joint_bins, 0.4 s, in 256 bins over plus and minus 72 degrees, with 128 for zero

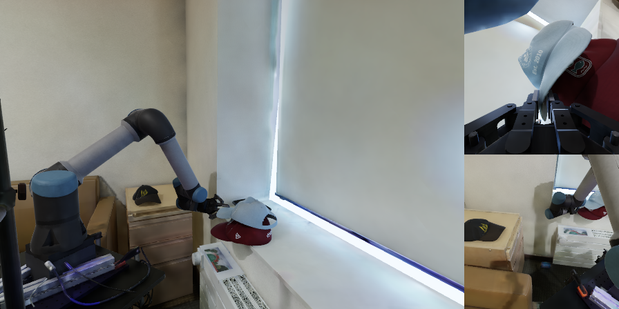R joints -200 -34 95 -81 163 -141, 570 -311 121, -7 -99 10, -53 -5 -85, 10. Camera -388 -829 530, 88 45 -13, 45 -89 2

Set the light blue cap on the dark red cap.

128 128 128 128 128 128 91
